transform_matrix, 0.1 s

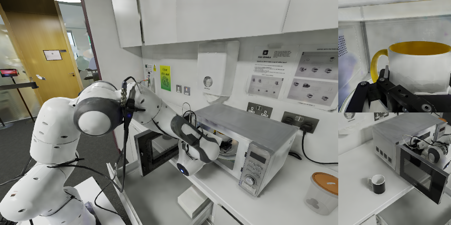R 726 -311 132, 100 -9 2, -9 -99 -5, 81. Camera 44 -541 593, 66 63 -42, 68 -73 -3
matrix: -0.025 -0.090 0.996 0.726 -0.043 -0.995 -0.091 -0.311 0.999 -0.046 0.021 0.132; gripper: 0.081

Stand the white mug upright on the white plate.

matrix: -0.018 -0.083 0.996 0.738 -0.013 -0.996 -0.083 -0.308 1.000 -0.014 0.017 0.123; gripper: 0.041
